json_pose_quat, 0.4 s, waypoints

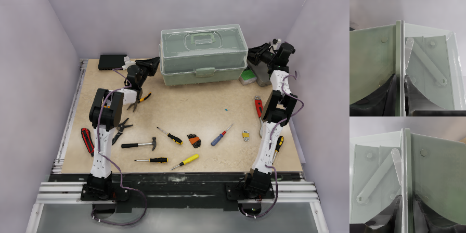R 656 -355 175, 73 67 -10, -2 -13 -99, 14. L 619 96 161, 94 -34 0, 1 3 100, 13. Camera -161 15 972, 48 -1 -88, -1 -100 0
{"right": {"position": [0.656, -0.355, 0.175], "rotation": [0.602, -0.691, 0.271, -0.294], "gripper": 0.014}, "left": {"position": [0.619, 0.096, 0.161], "rotation": [0.585, 0.574, 0.415, 0.395], "gripper": 0.013}}

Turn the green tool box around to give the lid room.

{"right": {"position": [0.632, -0.361, 0.193], "rotation": [0.607, -0.694, 0.256, -0.291], "gripper": 0.000}, "left": {"position": [0.623, 0.085, 0.162], "rotation": [0.591, 0.581, 0.405, 0.386], "gripper": 0.001}}
